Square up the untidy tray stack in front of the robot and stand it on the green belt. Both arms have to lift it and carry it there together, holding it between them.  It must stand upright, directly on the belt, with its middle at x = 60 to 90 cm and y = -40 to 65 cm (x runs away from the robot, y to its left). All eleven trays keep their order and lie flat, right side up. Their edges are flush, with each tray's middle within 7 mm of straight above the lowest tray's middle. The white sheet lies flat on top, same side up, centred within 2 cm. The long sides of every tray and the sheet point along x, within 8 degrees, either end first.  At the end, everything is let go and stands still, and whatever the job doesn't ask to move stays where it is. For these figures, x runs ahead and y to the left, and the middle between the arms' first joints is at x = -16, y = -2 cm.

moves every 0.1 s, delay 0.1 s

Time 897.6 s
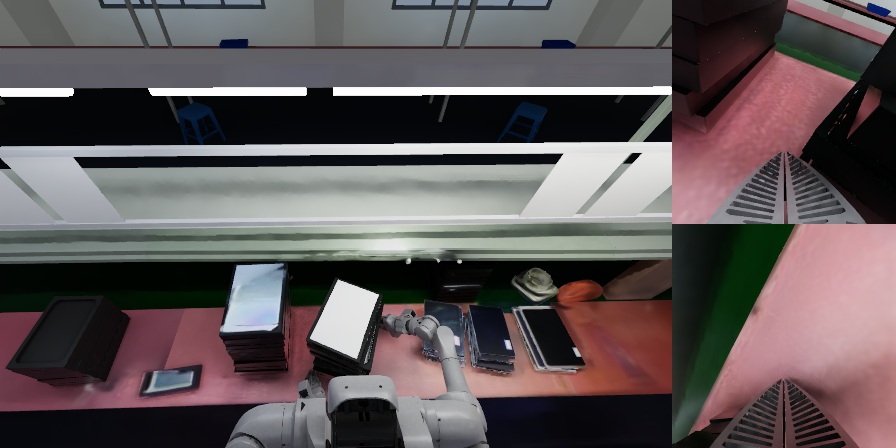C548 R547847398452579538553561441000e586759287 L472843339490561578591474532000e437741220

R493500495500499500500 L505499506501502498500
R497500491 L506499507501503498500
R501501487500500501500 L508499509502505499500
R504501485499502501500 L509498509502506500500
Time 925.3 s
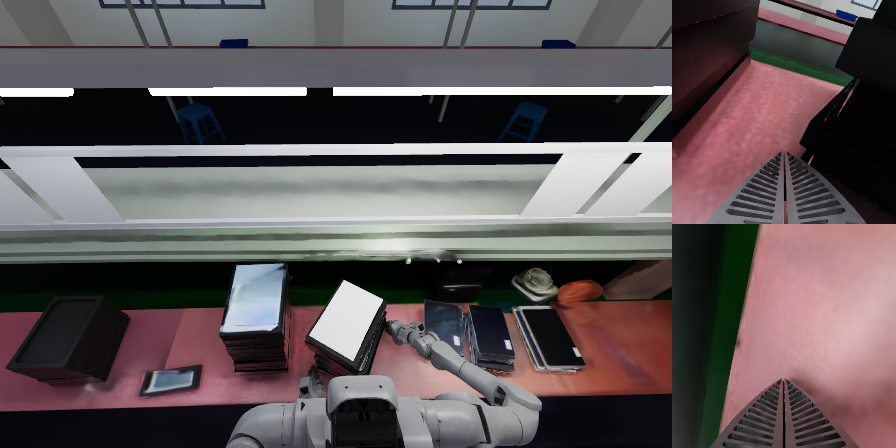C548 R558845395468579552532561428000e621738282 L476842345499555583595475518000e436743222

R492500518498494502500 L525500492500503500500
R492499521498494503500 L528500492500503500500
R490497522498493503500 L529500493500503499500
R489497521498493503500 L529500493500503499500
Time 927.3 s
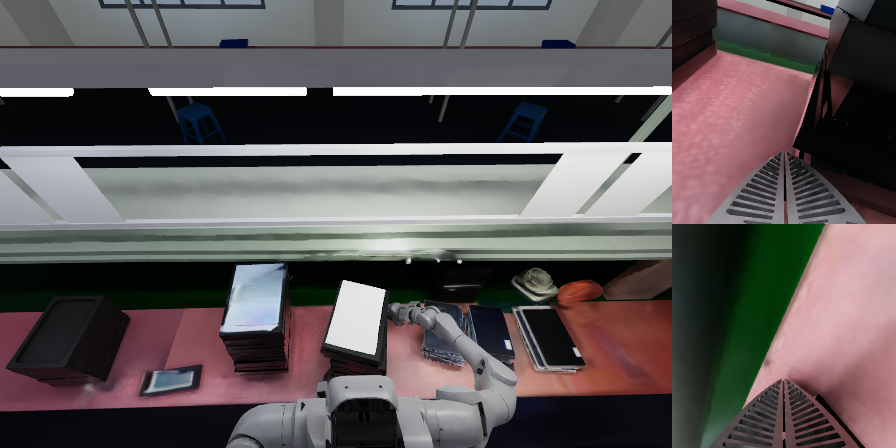C548 R556846412457579543540560431000e612742300 L493842341504555583596476511000e441744223

hold
R505500498500501500500 L500501498
R510499496500503500500 L501502497500500499500
R514499495500505500500 L502501497499501499500
R516499494500505500500 L502501497
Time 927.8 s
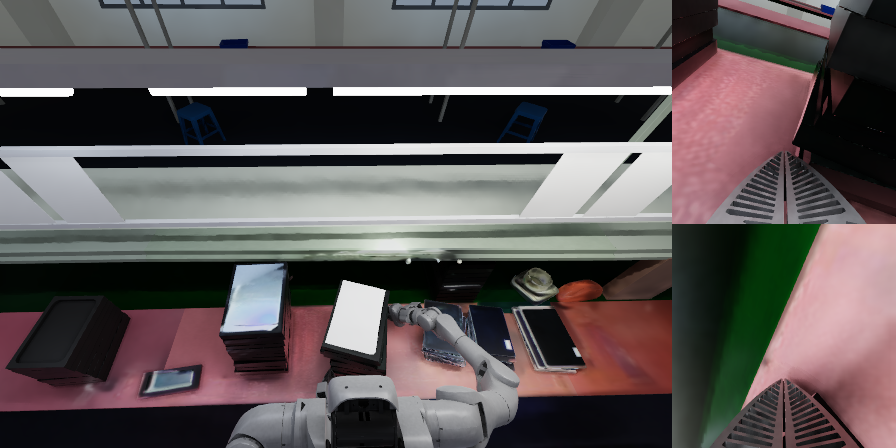C548 R557846411458579544539560430000e614741299 L493842340505555583596475512000e441744223

R508500494500503500500 L504501500
R500501493 L507501503
R493500500 L511501502
R490500504500499501500 L515500501500502499500
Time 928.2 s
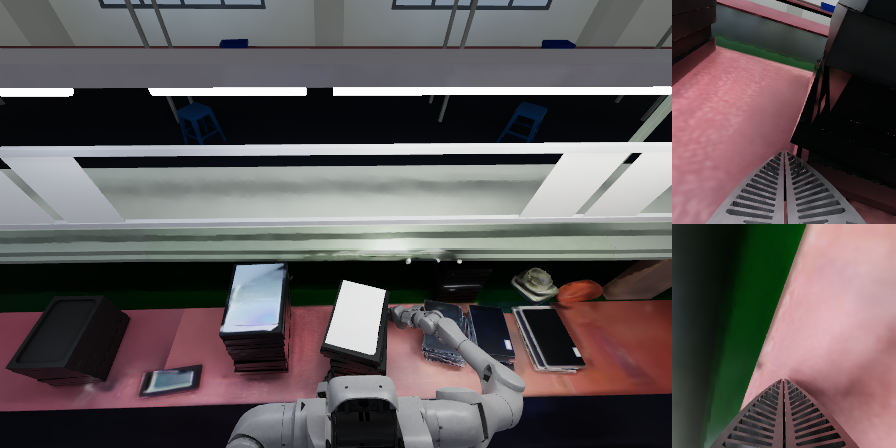C548 R559846409460579546537560429000e615741296 L494842340504556583596475512000e442745223

R487499509499498502500 L519499499501503499500
R485499511499497502500 L522499497501503499500
R483498512499497503500 L524499496500503499500
R481498511500497503500 L524499496500504499500
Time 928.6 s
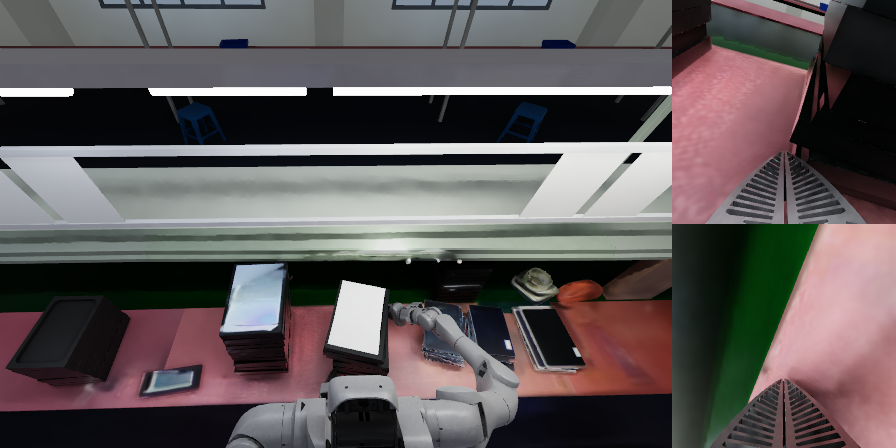C548 R558846413459580545537559429000e613742300 L497843340505556583596475511000e443745224

R481498511500497502500 L524499497500504499500
R480498510499496502500 L524499497500504499500
R482498507499497502500 L523499497500503499500
R483498504499497502500 L520498498
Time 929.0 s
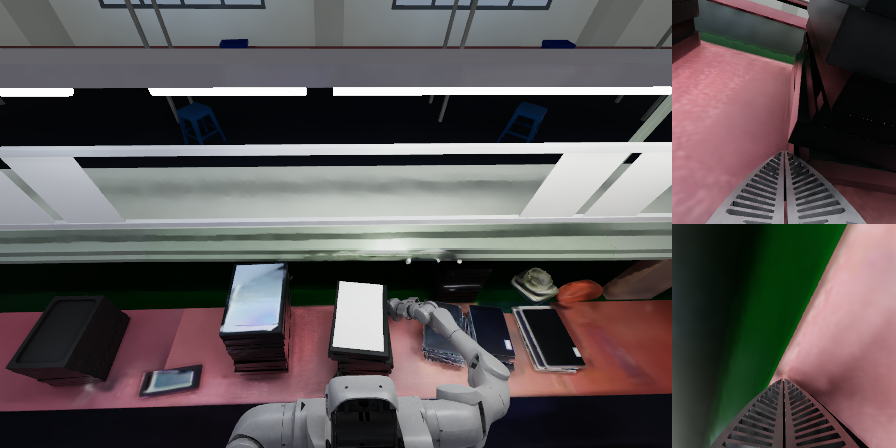C548 R554846418457579543538559429000e608743305 L502843339507556582596475509000e445746224

R491499505499497502500 L511498494
R496498508 L504498489
R498490511501498500500 L487496483
R502483514503499498500 L469495479
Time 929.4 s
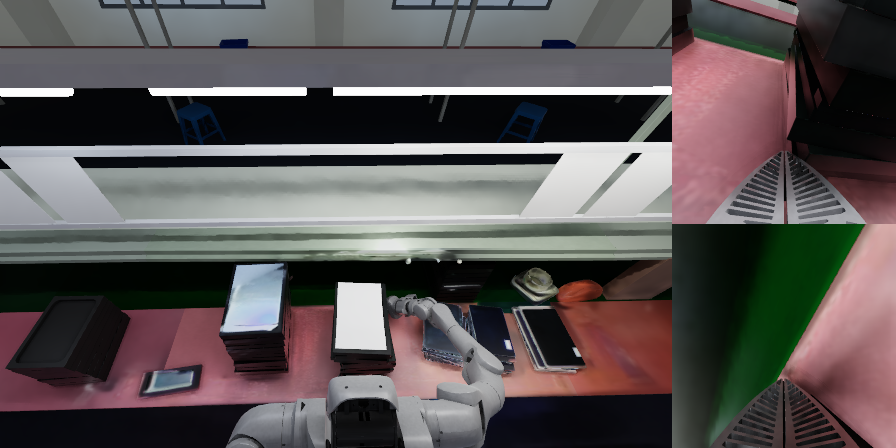C548 R552846420455579541540559430000e605743309 L504842336509556582596474508000e444745223

R505484512503499497500 L469495481
R508486512503500497500 L479496485
R506491509e499501500 L490497492
R505495506e497502500 L497498497
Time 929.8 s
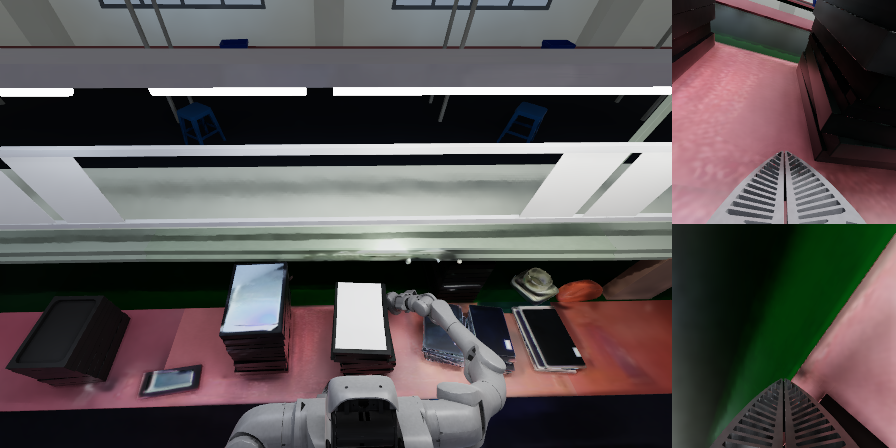C548 R553840424456579543543560432000e606742310 L494841330509556582596474507000e438740218

hold
hold
hold
hold
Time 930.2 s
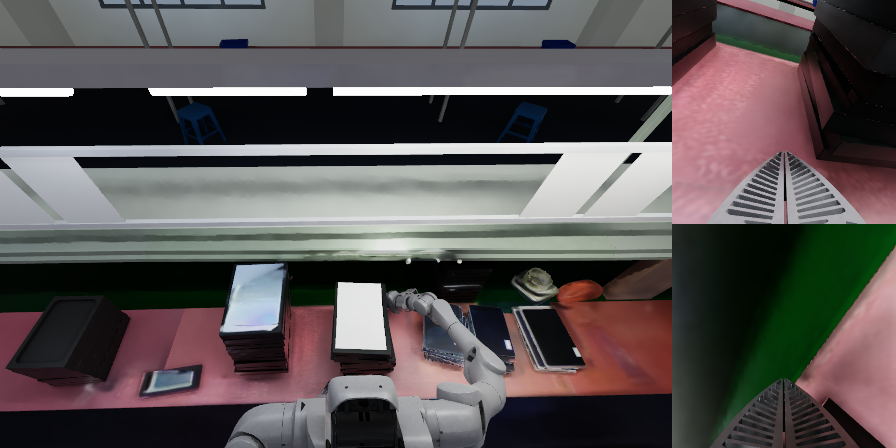C548 R553840424457579543543560432000e606742310 L494841329509556582596474507000e437739218

hold
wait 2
R503497497501501501540 L499496502500499497540
R506493493502502501540 L497493504499498494540
R513486484505506502540 L494485509498495487540
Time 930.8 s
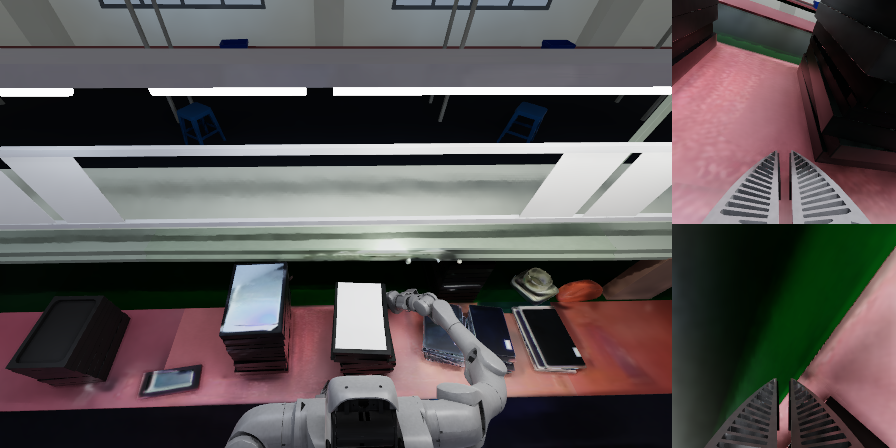C548 R553839424457578544542561433023e608742307 L493840330510556582595471508023e436738217

R517481477507508503525 L493480511497493481526
R525478464508510503515 L491471514497491474516
R529473457510512503506 L489466516496489469506
R529470447511514503500 L490459522495488466500
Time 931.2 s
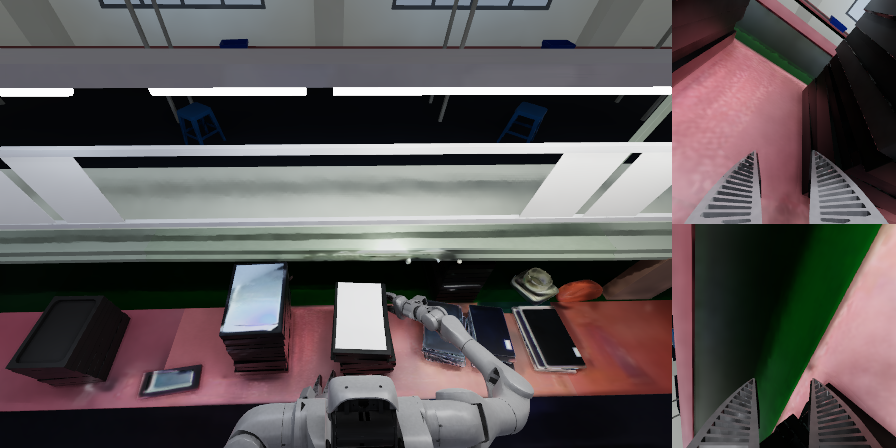C548 R560827418458569559530572438058e620737291 L488830336517554583579443521058e432734215

R526470441510514503500e532453435 L494454526495488465500
R511463432509513503500e525446444 L504443540496489466500
R495458421508512504500e520441451 L513437550496489468500
R482456418507511504500e512450452 L517436555497491472500
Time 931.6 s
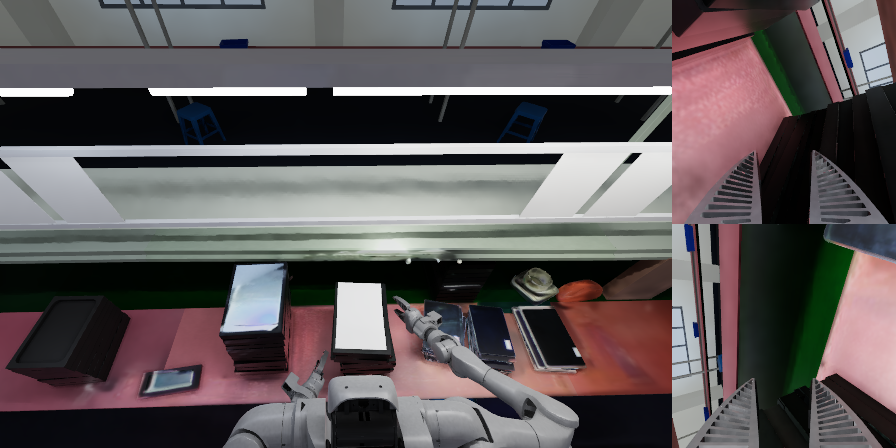C548 R568808403467554578515584448059e632721269 L486811349526548584538415537058e427730214

R476453417507511504500e501465441 L516439555498492476500
R477458424506510504500e493479439 L513450546499493481500
R484466438504509504500e488488443 L510459538500495485500
R490486465500506503500 L510475523500497491500
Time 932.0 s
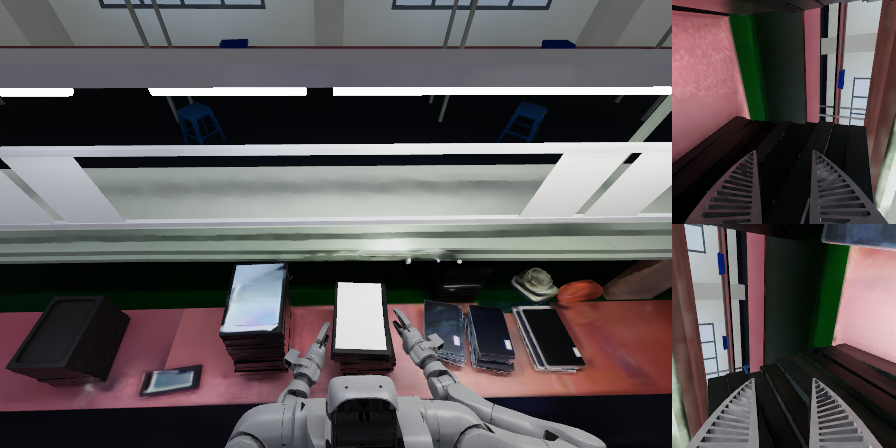C548 R561789380474543587506590457059e634711252 L490791368530542586504410543058e431737218

R489495485499503501500 L511485513500499496500
R486496497 L512494505
R484495504e490521495 L511497503
R487493506e487521490 L512499500
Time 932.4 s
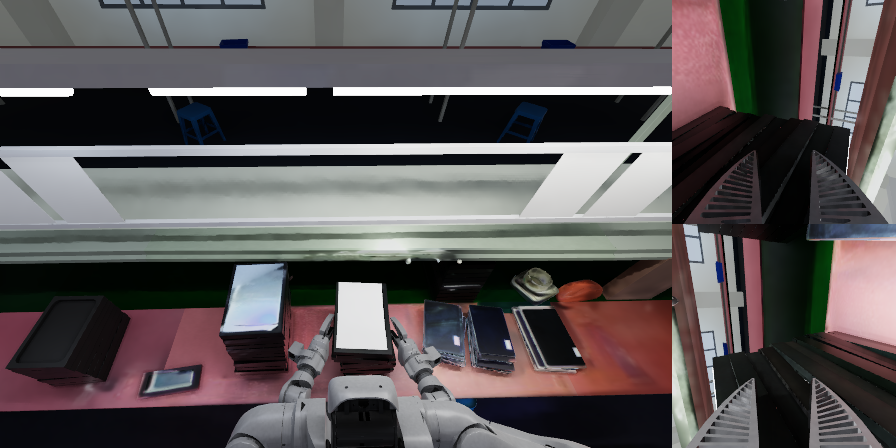C548 R556788372477544587504589455059e631712246 L495785372532540586498410543058e435741221

R489494503 L511500498
R491495501 L510500497
R492495502 L510500497
R503496500 L506501497
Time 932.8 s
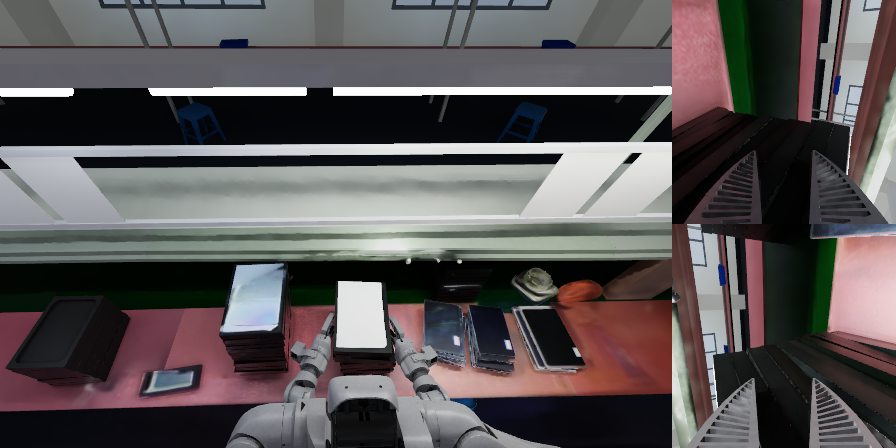C548 R555788373479544588503590456059e628717243 L495785373529540587497409542058e437742221

R513497499 L501501498
R526509493e501478483 L494505499
R535519491e496480476 L489510500
R523543492496499501500 L496533499499499500500
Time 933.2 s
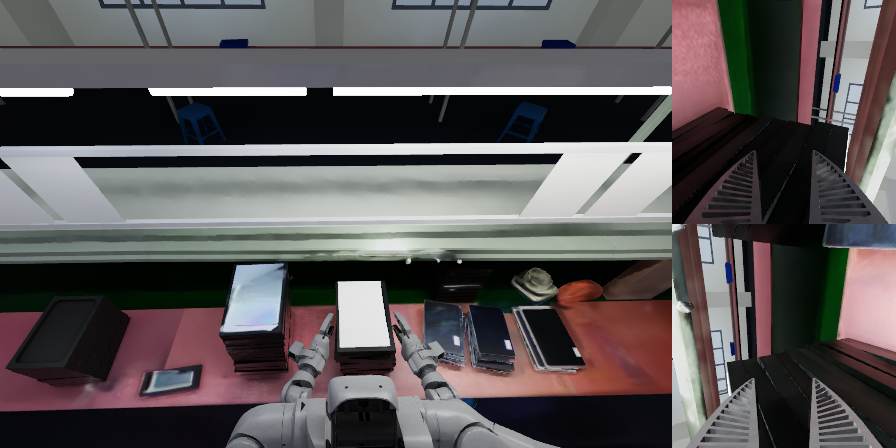C548 R562785376477541588504591459059e630712242 L493786373531540587497409542058e436742221

R508560497496498501500 L503553497498498500500
R501548509500497500500 L504552498498497501500
R501530516502498500500e490529508 L503541501
R498514513e491520501 L509522502e504508509
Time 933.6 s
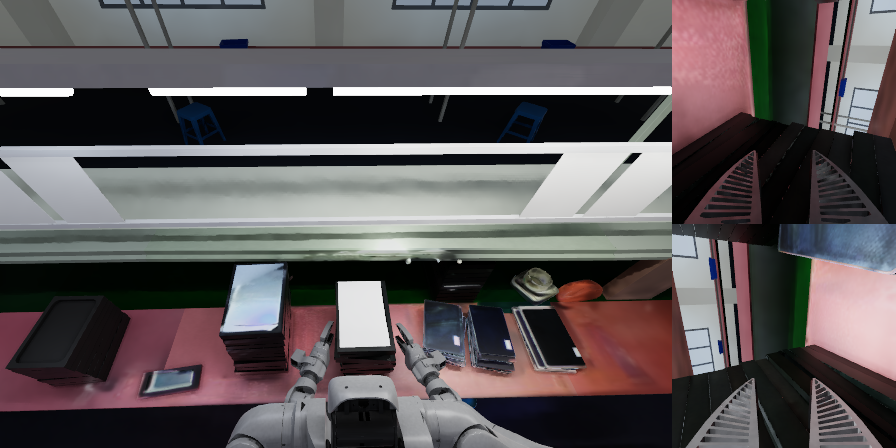C548 R566806373474545585504589454059e628716242 L494803371528541587496410544058e437744223

R496504508 L513509502
R494499504 L515501502
R494500502 L516500501
R493499501 L517500501
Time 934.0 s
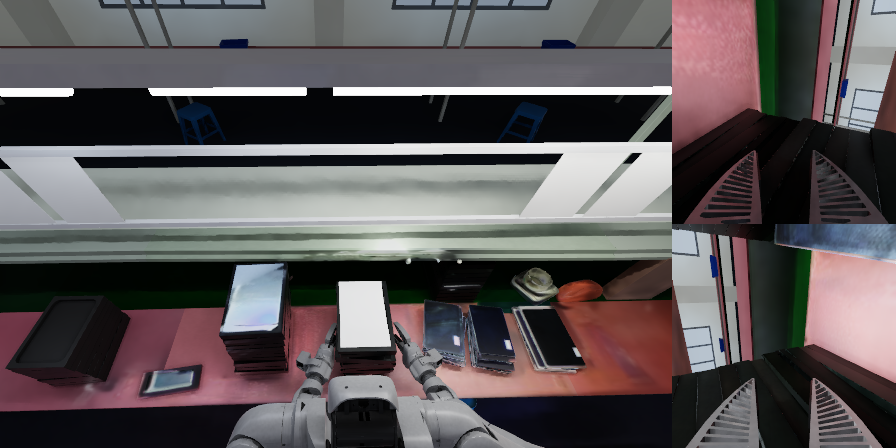C548 R564809375474544586504589455059e625722242 L499807372528542587496410544058e440746225

R492498501 L516500501
R491499500 L515500500
R489499500 L514500498
R489498499 L513499498
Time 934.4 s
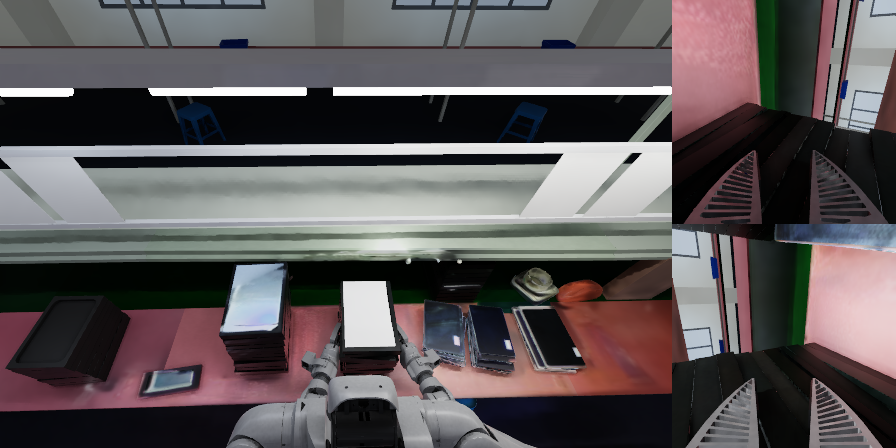C548 R562809375475544586505589455059e624723242 L502807372526542587496410544058e443747226

R490497499 L513499498
R500498499 L501499498
R509498499 L490499499
R512521502496497500500 L487520500497500499500
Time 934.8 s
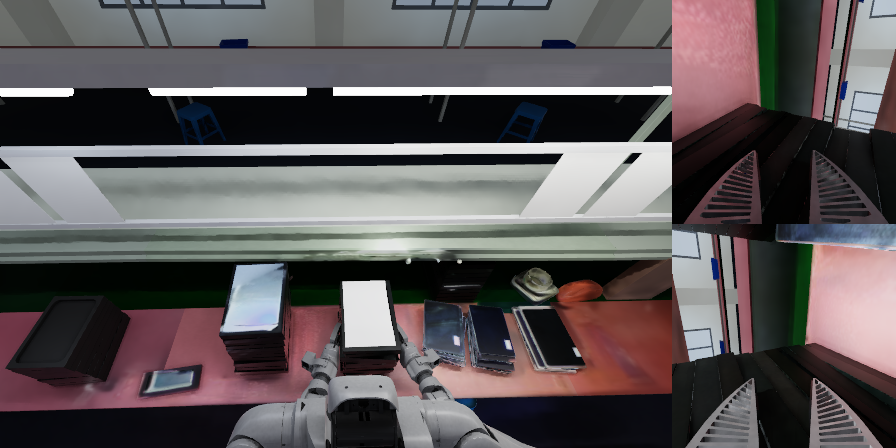C548 R562808376475544586504590456059e624724242 L501807372526541587496410544059e443747226

R511546504492497500500 L490542501493498500500
R505550511492497500500e488527512 L497551503491498500500
R502546515493498500500e484531512 L500549505492498500500
R494528511496499501500 L507531505495499500500
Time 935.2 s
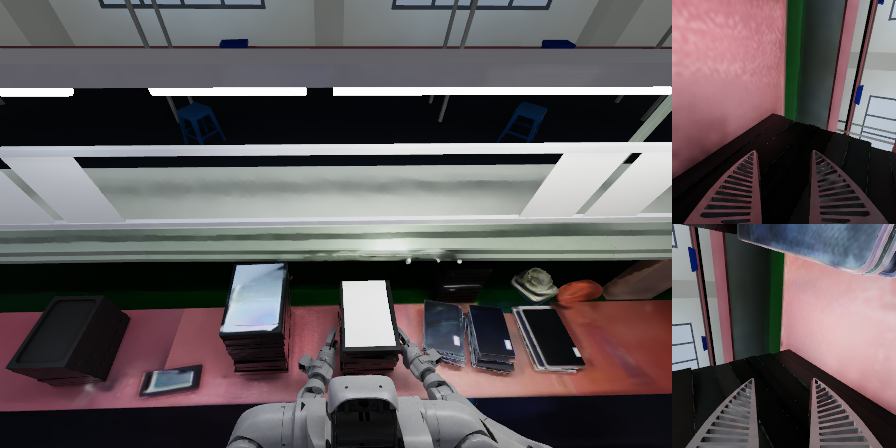C548 R566825377471553580507584447059e623728246 L498823372525549583494415552059e443749229

R490509509 L512514504
R486501503 L516503502
R487500500 L515501500
R488499498 L517500498
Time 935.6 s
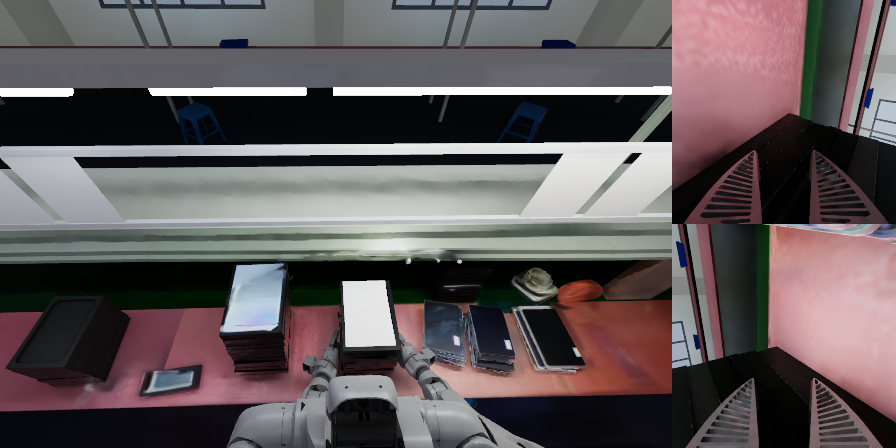C548 R562831378471554579507583445059e619734247 L502829372524552582494417555059e446752233

R486498496 L517499497
R487498497 L516499497
R487498497 L515499497
R487498497 L514498497
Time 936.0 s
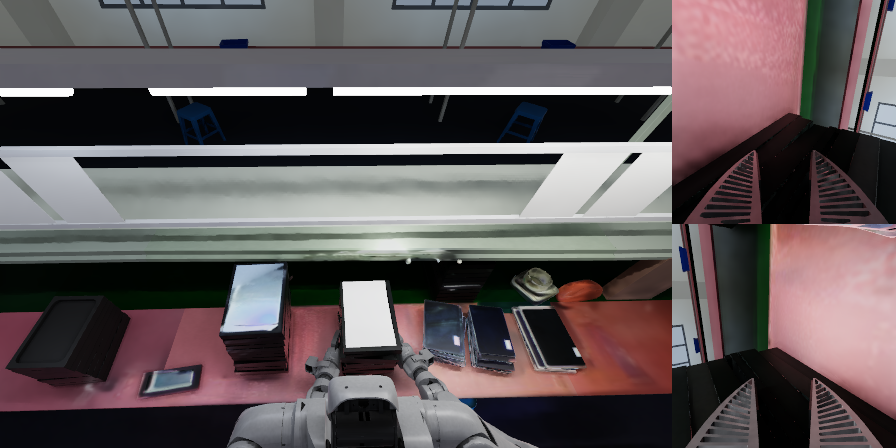C548 R562831378473555579507583445060e618735247 L502829372522552583494416554059e448752233

R487498497 L514498497
R487498497 L514498497
R487498497 L515498497
R487498497 L515498497
R487498497 L514498497
R487498497 L514498497
R487498497 L514498497
R487498497 L514498497
R487498497 L514498497
R487498497 L515498497
R487494497 L515494497
R487489497 L514489497
R487490499 L513491499
R486495501 L513494501
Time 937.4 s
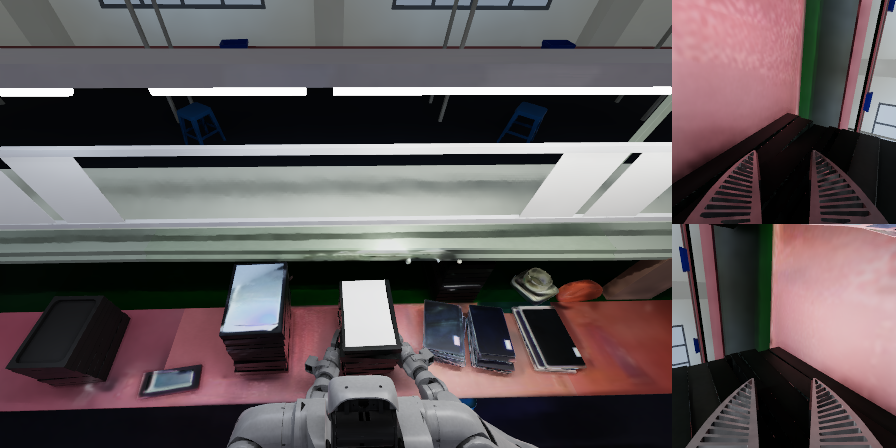C548 R561829378473555579507583445060e618734247 L502828372521552582494416555059e448752232

R485497502 L512496503
R484496504 L511496505
R486499501 L513498503501502498500
R488502500 L515500500500503498500
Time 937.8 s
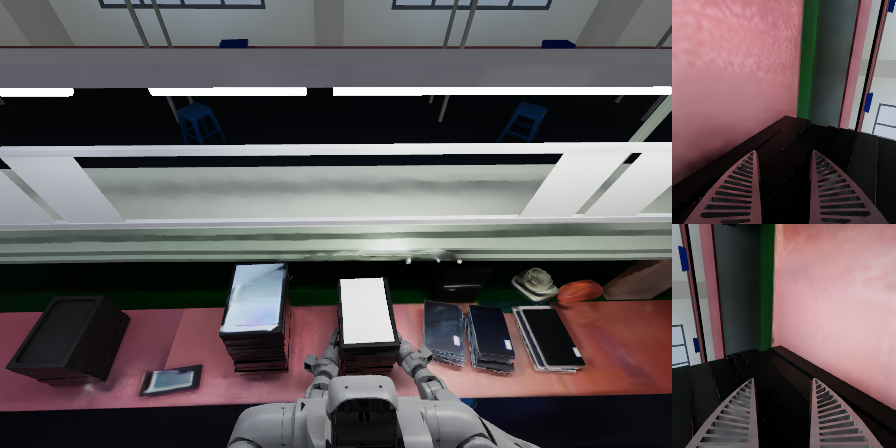C548 R560829380473555579507583445060e618735247 L501828374521553582494417555059e448752233

R489503498 L514502499500503498500
R489502499 L514502500501503498500
R495500499 L507500500501503498500
R501498500 L500498500500503498500
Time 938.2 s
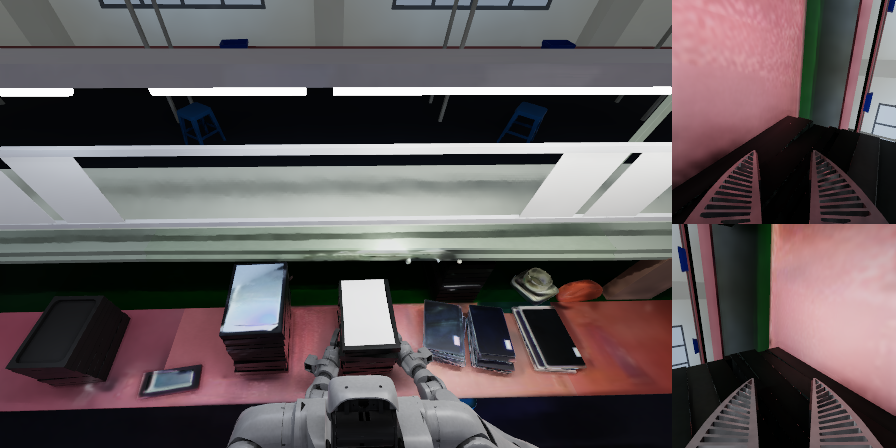C548 R561831380473555579507583445060e618736248 L501829374522552583494416555059e448752234

R507498500 L494498500
R513499501 L489499500
R510501500 L493501498
R504501499
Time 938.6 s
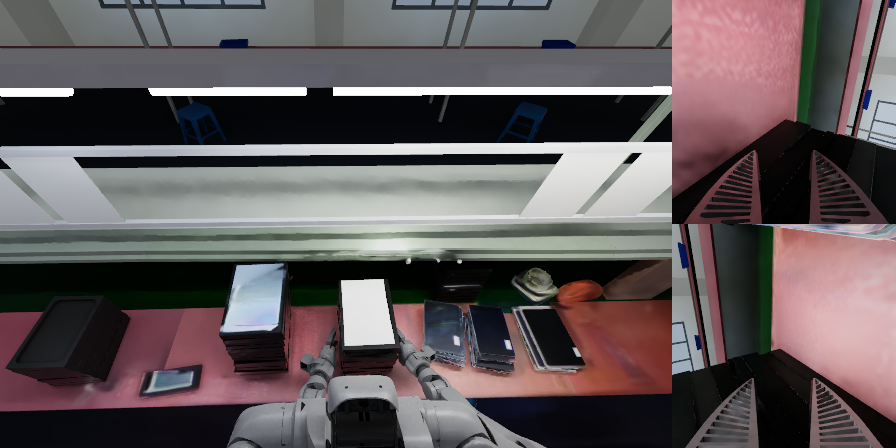C548 R563830380471554579507583445060e619734248 L498828374524552582493416554059e445752233

L503500499
L503500499
L503500499
hold
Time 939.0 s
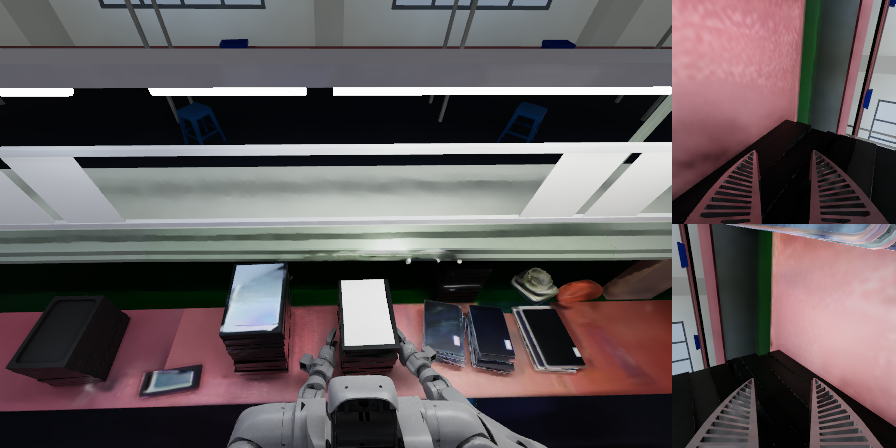C548 R563830380470554579507583445060e620734249 L498829374524552582494416555059e444752233

hold
hold
hold
R500491500501500500460 L500492500501500500460
R500481499501500500460 L500483500502499501460
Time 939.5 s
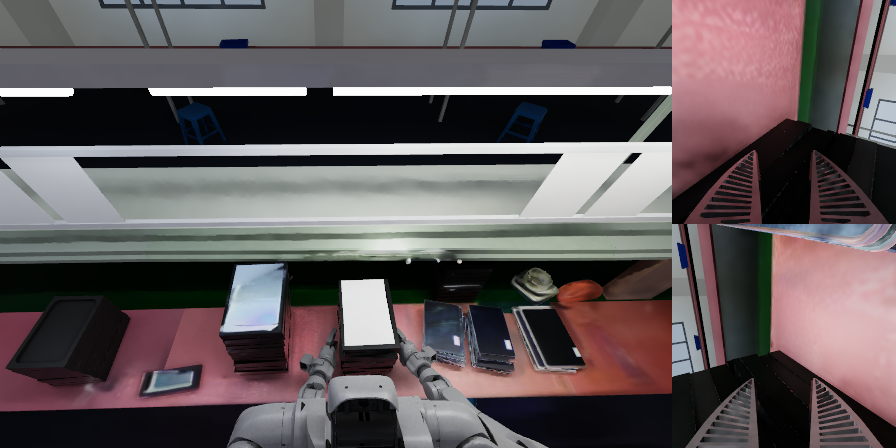C548 R564829380470554579507584445050e620733248 L498828374525552582494416554050e444752233

R500462497503501500469 L499466499503499502469
R500449495503501500494 L497453499504499502494
R498438491504500501500 L496440499505499502500
R497433488504500501500e508464475 L496435498505498502500
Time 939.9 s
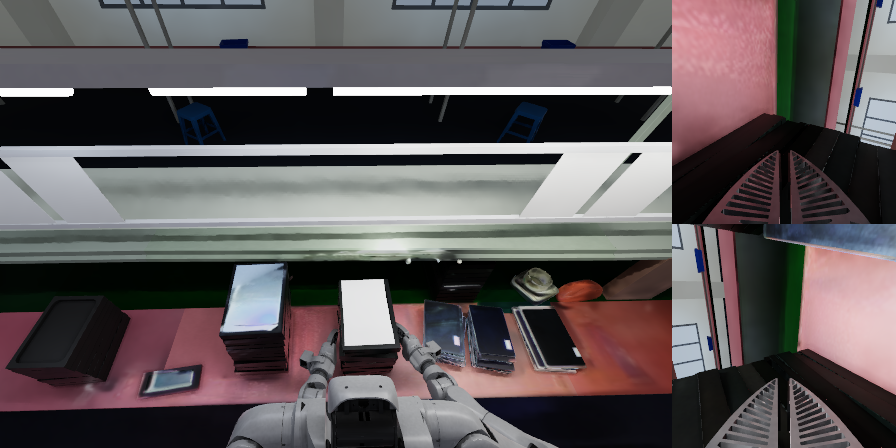C548 R565810383471548583505587451009e625725246 L499813374524548585495414550009e445749228

R496444485502500501500e499472470 L496441498505498502500
R497456484501501502500 L496450499504498502500
R496471488 L499469499
R496483492 L502483500
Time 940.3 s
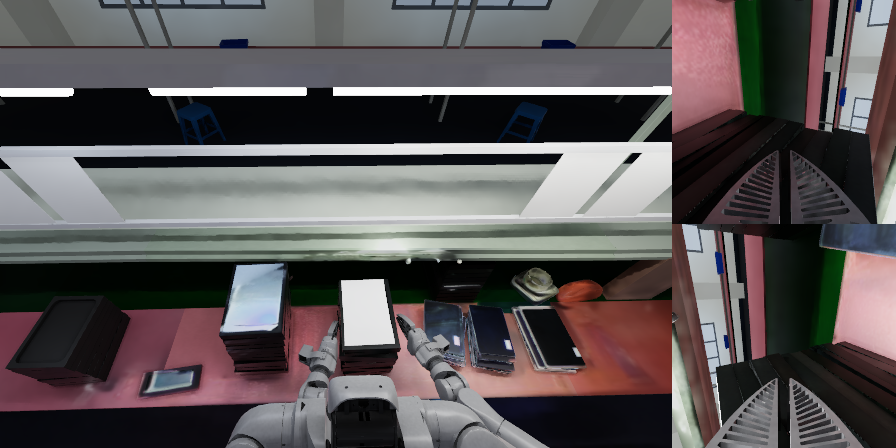C548 R565787380471543585503590456009e627714238 L499791373521543588497411545009e446745223

R497489496 L506494500
R498491498 L509498501
R500496499 L505500502
hold
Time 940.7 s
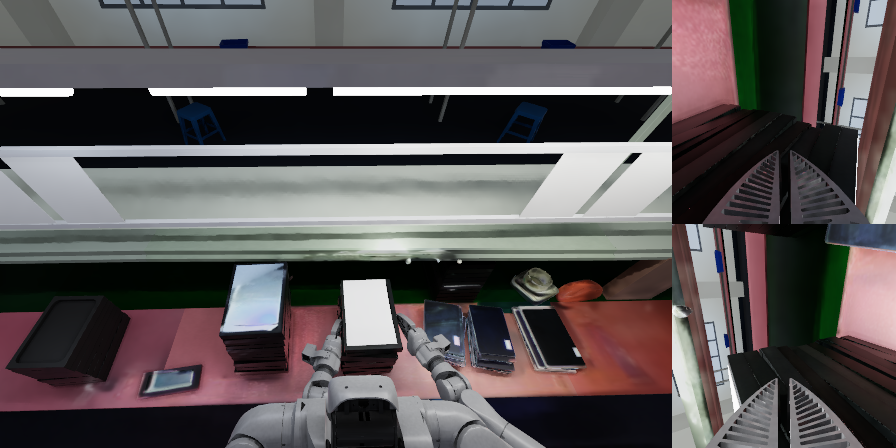C548 R563782379470544585503589455009e626712235 L502788373521543588497411545009e448745222

L492496501
L486493500
L491484498
R500500500 L499477496
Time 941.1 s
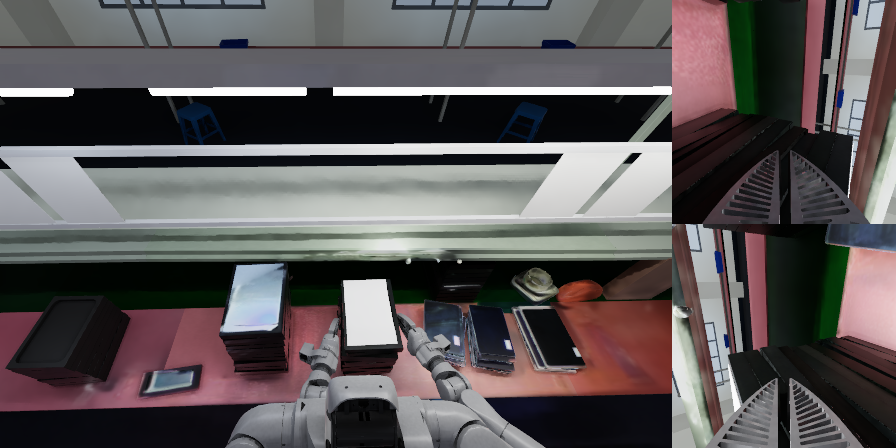C548 R563782379471544585503589455009e626712235 L499786373520543588496411545009e448745222

R495500499 L506483498
R489500498 L509493499
R487499499 L510499499
R487498500 L508501500
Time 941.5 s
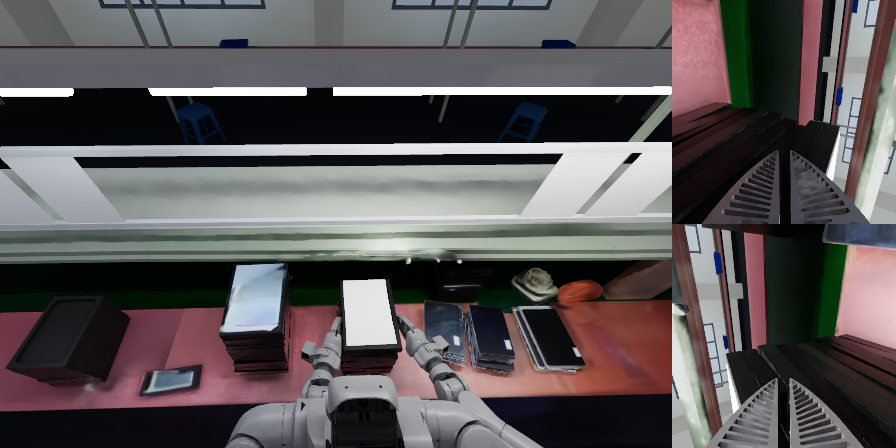C548 R562782378472544585503589455009e626712235 L502780372521543588497411545009e449744221

R489495500e498505500 L506499500
R490492499e497503497 L506496499
R489493496 L506496496
R488494494501497501500 L504498494
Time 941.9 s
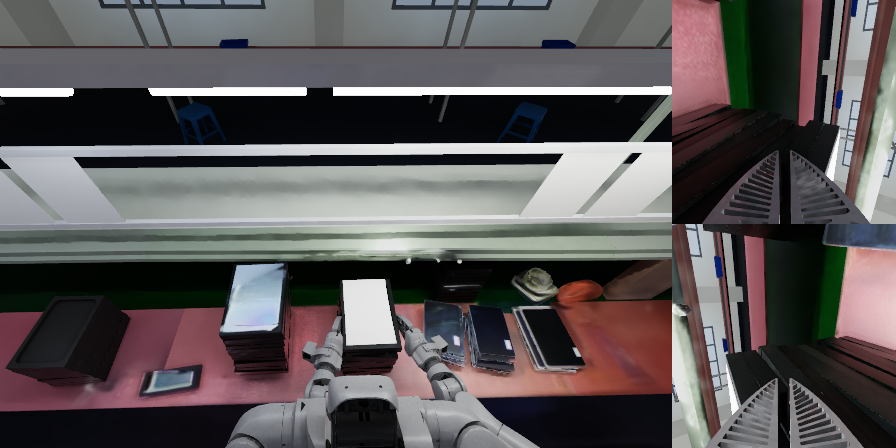C548 R562782378474545586503589455009e626714235 L502779373519543588497411545009e451744221

R488497492501497501500 L504501492
R488498492 L504501493
R489500494 L504503495
R490502496 L505504497
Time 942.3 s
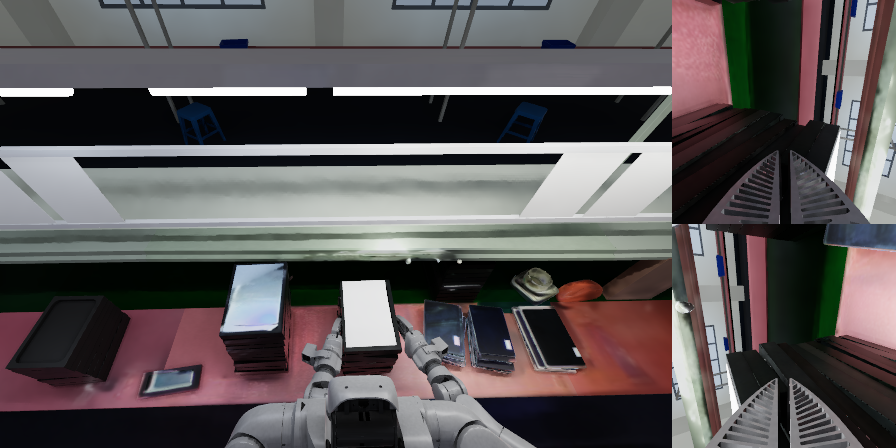C548 R561782377473544586504589455009e625712234 L502779371519543588497411545009e450743219

R495501498 L500504498
R500499499 L494502499
R506499500 L491501499
R511501500 L488500500
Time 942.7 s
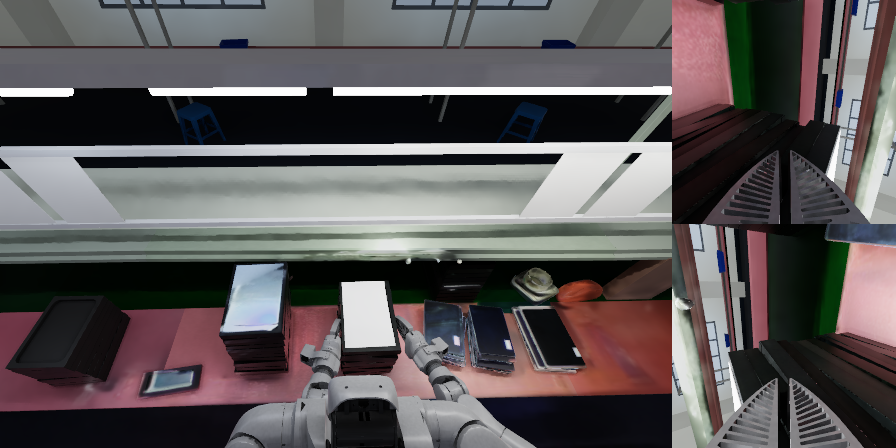C548 R561781376471543585504590456009e625712233 L500780370520543588496411545009e448742219

R507501499 L493500500
R502502499
hold
hold
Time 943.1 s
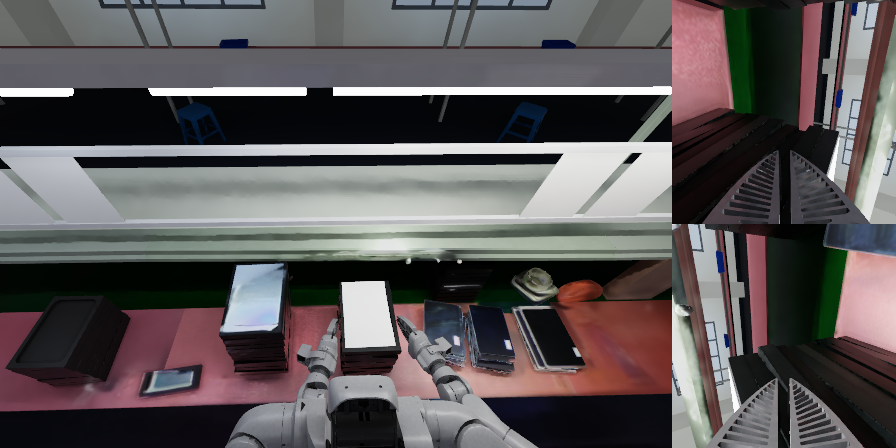C548 R564782376471544585504590456009e625711232 L498780370520543588497411545009e446742219

hold
hold
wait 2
Re490508492
Re480516484
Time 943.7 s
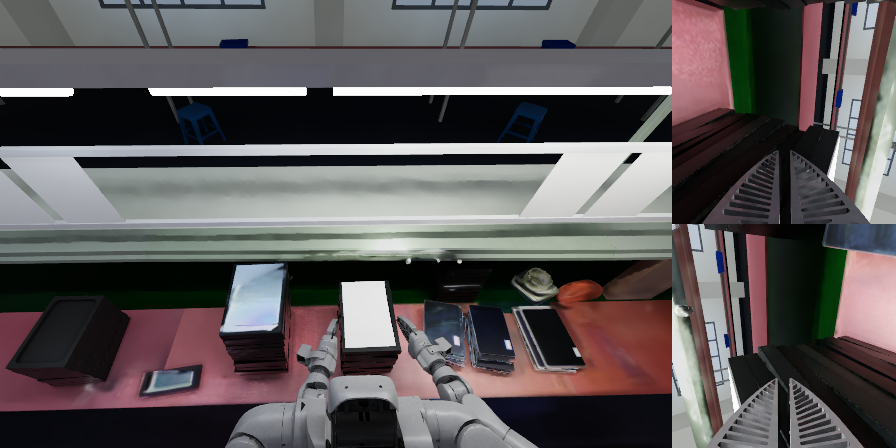C548 R563782376471544585504589456009e624712231 L498780370520543588497411545009e446742219

Re474521481
Re471521481
Re468523482
Re464525482
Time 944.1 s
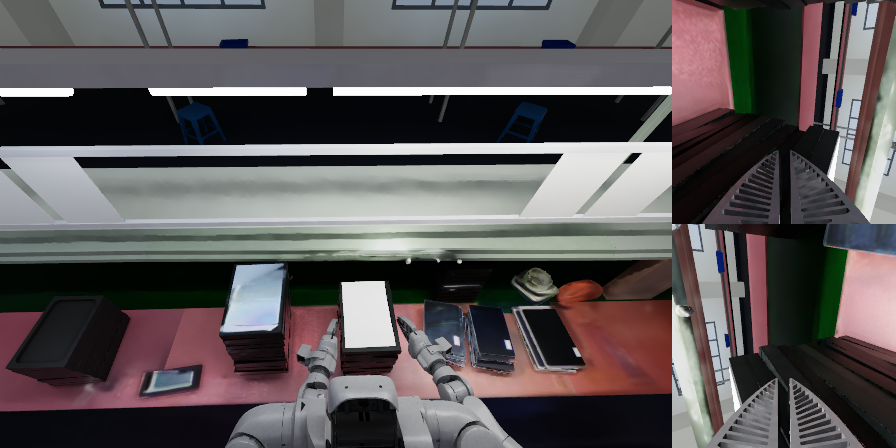C548 R564782376471543585504590456009e617718226 L498780370520543588497411545009e446742219

Re461526484
Re458526486
Re457526488
Re455525490
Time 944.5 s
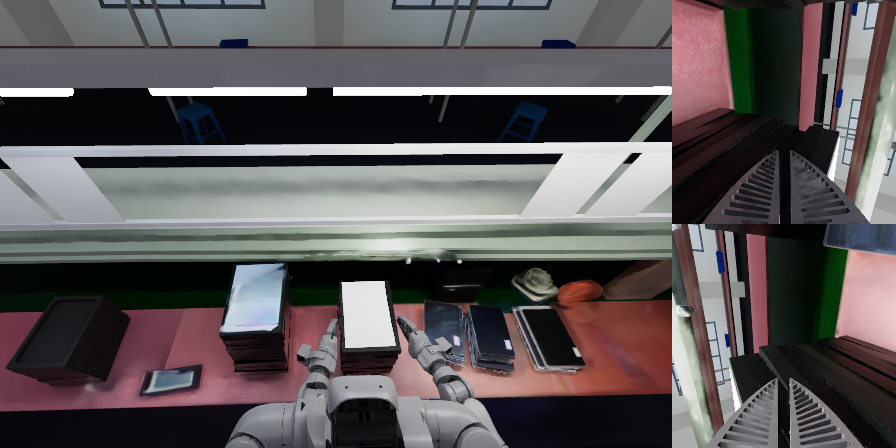C548 R564782376471543585503590456009e606725221 L498780370520543588497411545009e446742219

Re454524493
Re454524496
Re453523499
Re454521501
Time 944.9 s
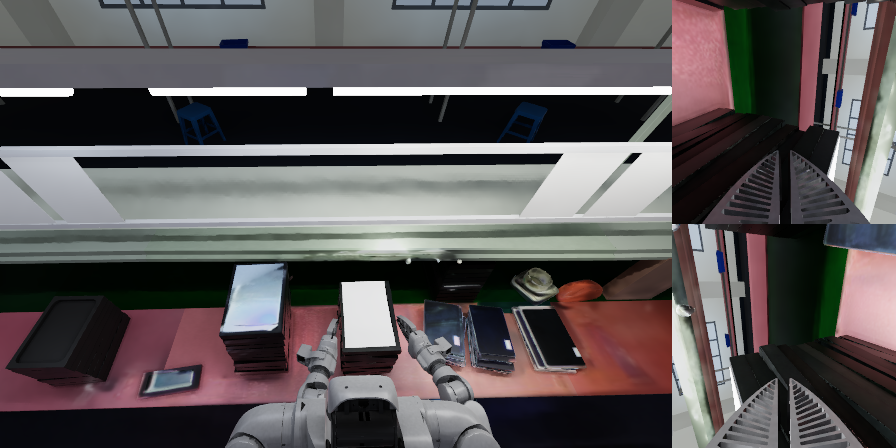C548 R563782376471543585503590456009e594732218 L498780370520543588497411545009e446742219

hold
hold
R499502498
R499501499
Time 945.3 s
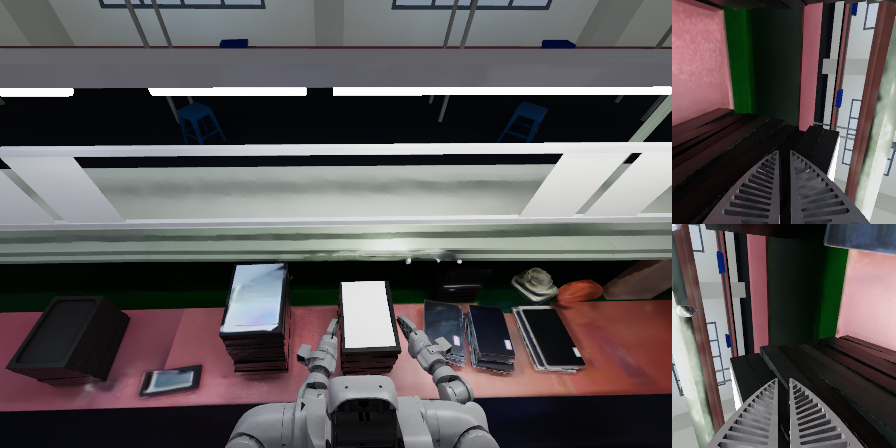C548 R564782377471543585503590456009e586735218 L498780370520543588497411545009e446742219

R500501499
hold
hold
hold
